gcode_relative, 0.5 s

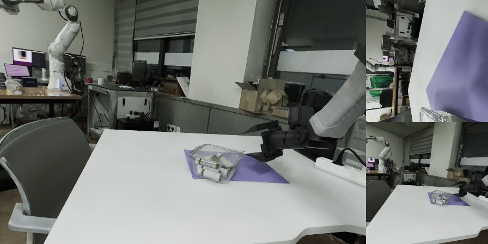R 611 -40 100, 92 18 -34, -29 -23 -93, 74. Camera -7 384 300, 94 -27 -20, -25 -96 11

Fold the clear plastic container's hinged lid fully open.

G91 G1 X4.9 Y4.7 Z5.1 A-0.1 B-0.5 C0.6 S74.0
